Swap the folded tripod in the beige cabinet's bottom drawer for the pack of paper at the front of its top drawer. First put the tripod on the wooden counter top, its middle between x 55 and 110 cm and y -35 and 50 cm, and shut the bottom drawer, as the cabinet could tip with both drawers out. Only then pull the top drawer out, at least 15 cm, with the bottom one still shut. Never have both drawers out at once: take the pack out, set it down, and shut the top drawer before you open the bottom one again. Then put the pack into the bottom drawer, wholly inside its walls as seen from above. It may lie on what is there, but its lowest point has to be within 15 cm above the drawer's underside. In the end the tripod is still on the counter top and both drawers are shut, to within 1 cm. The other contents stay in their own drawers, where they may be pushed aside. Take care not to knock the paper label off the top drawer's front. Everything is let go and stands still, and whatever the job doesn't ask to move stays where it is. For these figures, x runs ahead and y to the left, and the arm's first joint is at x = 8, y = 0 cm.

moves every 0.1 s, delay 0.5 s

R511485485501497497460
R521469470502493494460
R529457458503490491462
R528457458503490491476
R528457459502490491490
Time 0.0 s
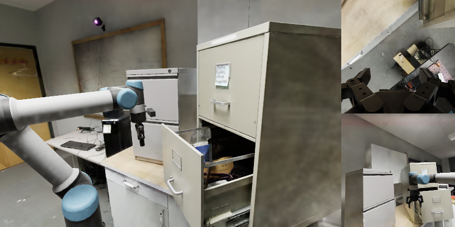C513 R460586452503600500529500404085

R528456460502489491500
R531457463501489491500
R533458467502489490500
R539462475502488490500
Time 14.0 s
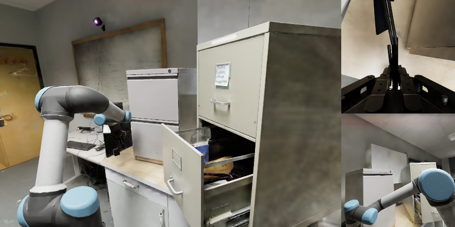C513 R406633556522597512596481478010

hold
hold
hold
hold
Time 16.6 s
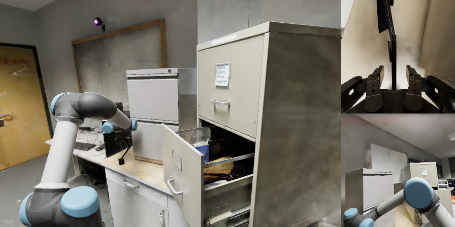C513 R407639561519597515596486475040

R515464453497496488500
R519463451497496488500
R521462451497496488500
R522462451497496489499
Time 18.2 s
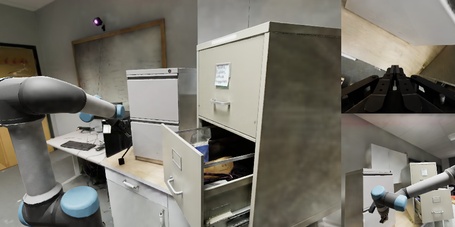C513 R433592504561579511579440494001

R524464451496498490499
R523464450496498490499
R522464450496499489499
R521463450496500489499
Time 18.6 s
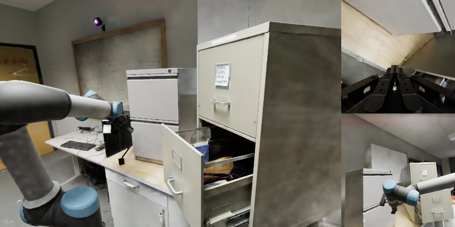C513 R442579487570570511571430499001

R520464450496500489499
R513477467497500494499
R505491484498500497499
hold
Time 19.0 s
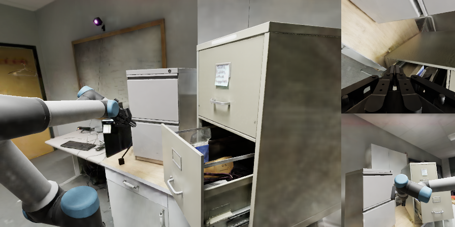C513 R451564468579560509560420504001

hold
hold
hold
R503502498
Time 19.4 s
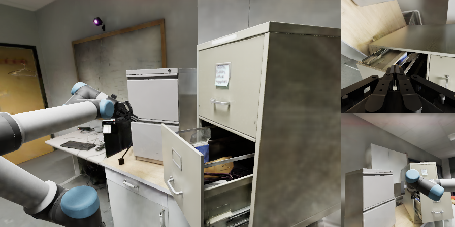C513 R456554456584553507553415507001

R512503492499501500499
R523505483497503499499
R534507474495505499499
R540509466493506498499
R543509459493506497499
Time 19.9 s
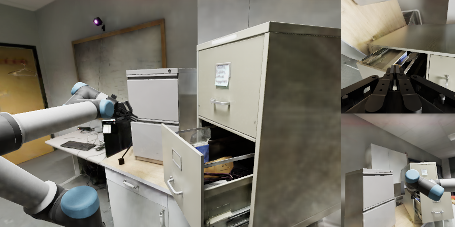C513 R456555456585553507552415507001

R541508453492506496499
R538507450491506496499
R532506452491506496499
R525505457491506496499
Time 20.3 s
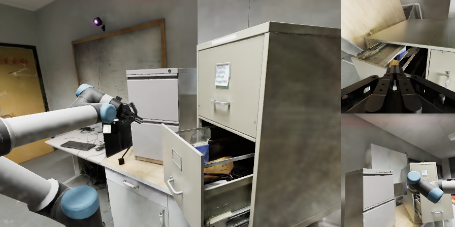C513 R465556450585552501552415509001

R517504465493505496499
R510502477495503498499
R504501489
R501500497
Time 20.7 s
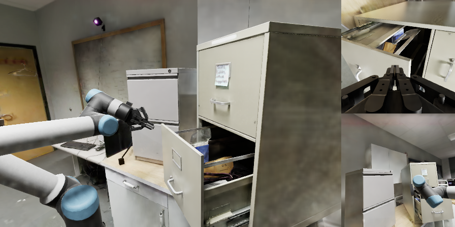C513 R481559431587547488548414515001

hold
hold
hold
R505500502
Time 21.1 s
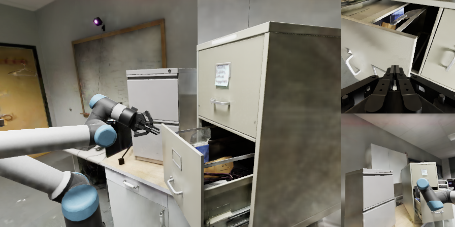C513 R485560422588543481546413518001

R510500504
R512500505
R511499505
R509499504
R509499504
R509498503
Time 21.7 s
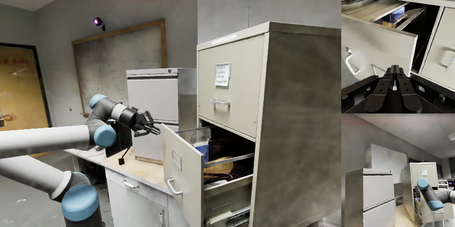C513 R486560422588543481546413518001

R509498504
R512498505
R515498506
R518498507
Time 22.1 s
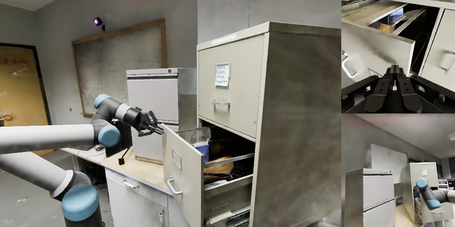C513 R490561423588543481547413518001

R517498507
R517498507
R517498507
R518498507
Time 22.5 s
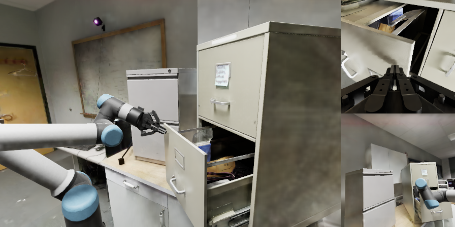C513 R493561424588543481547413518001

R513498506
R513498506
R514498506
R518499508
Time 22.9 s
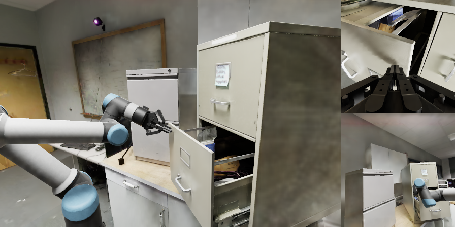C513 R498561427588543481547413518001

R518499508
R517498508
R517498507
R517499508
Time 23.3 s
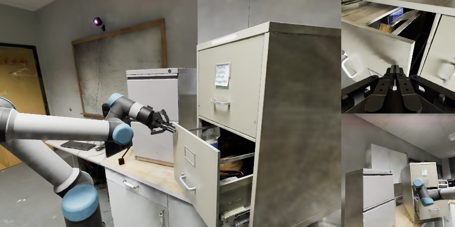C513 R503561428588543481547413518001

R514499506
R514498506
R514498506
R517498507
